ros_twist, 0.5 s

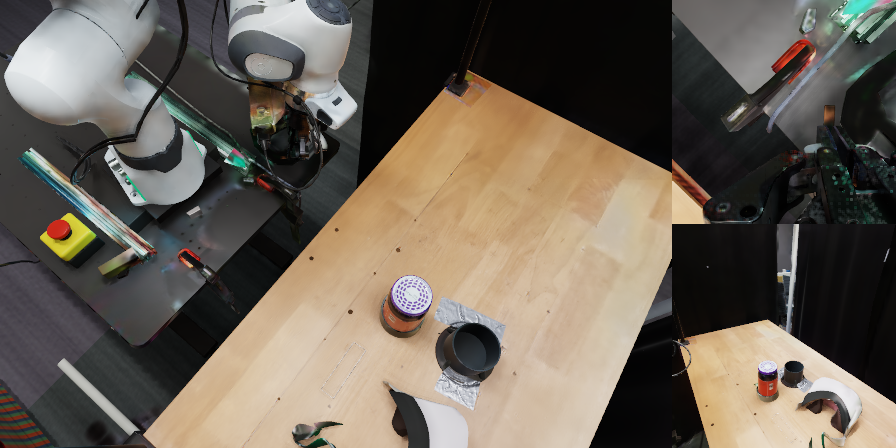R 164 199 61, -15 -17 -97, -77 64 1, 7. Camera 591 -141 795, -30 34 -89, 75 67 0

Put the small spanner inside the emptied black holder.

twist: {linear: {x: 0.000, y: 0.000, z: 0.000}, angular: {x: 0.01, y: 0.00, z: 0.01}}
gripper: {position: 0.000}
